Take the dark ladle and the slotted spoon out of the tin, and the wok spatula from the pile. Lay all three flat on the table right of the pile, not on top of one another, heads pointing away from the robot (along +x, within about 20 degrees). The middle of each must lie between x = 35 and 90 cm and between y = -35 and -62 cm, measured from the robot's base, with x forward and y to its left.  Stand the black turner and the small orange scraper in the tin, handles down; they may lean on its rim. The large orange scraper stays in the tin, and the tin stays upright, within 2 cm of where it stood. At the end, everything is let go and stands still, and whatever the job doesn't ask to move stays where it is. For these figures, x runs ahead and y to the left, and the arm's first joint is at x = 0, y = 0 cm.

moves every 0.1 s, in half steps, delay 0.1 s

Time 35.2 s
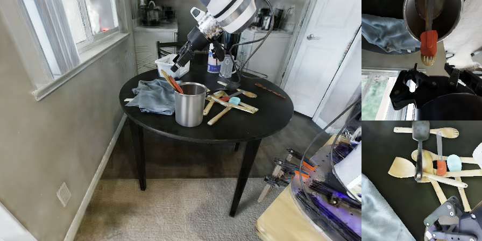C534 R495558419434575508496507400088e615455354

R464536519
R460528519
R462524519
R464522519
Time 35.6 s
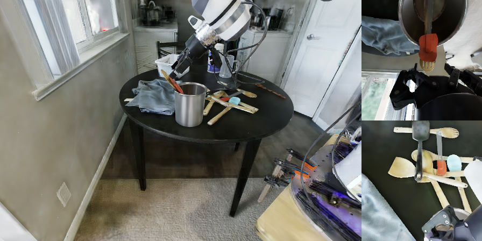C534 R493562419434575507496507400088e612457356

R464520519
R466516519
R468514519
R470514519
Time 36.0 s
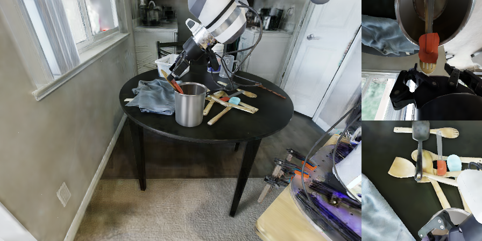C534 R491564419434575507496507400088e610459358

R472514519
R474512517
R474512517
R476510515
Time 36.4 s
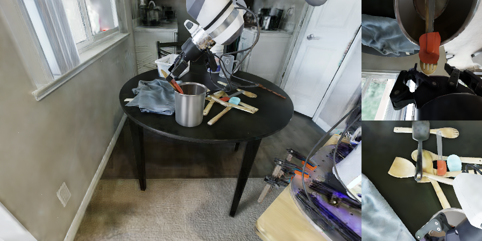C534 R490565420434575507496507400088e609459359

R478508515
R478506515
R480506514
R480506514
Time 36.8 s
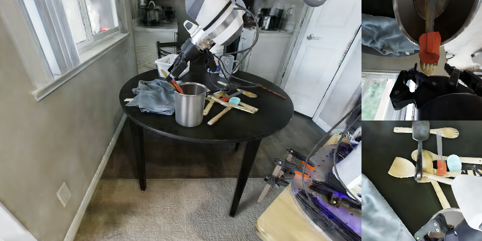C534 R489565420434575507496507400088e609460359

R482508514
R488506510
R494504506
hold
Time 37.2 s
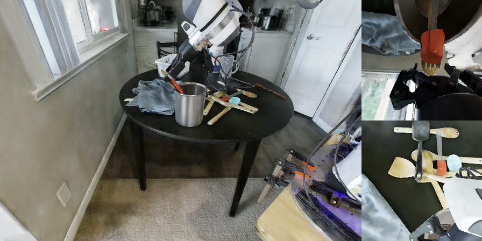C534 R487566421433574507497507400088e607461360

hold
R502496500
R504496498
R504498498
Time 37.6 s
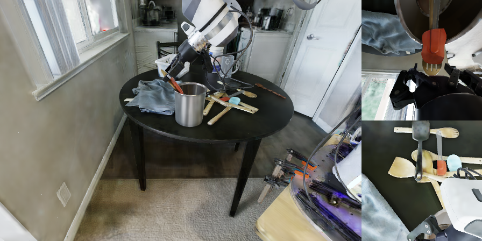C534 R486566422433574507496507400088e607461361

R504498498
R504498498
R504498498
R504498498
R504498498
R504498498
R504498496
R504498496
R504498496
R504500496
R504500496
R504502496
R504502498
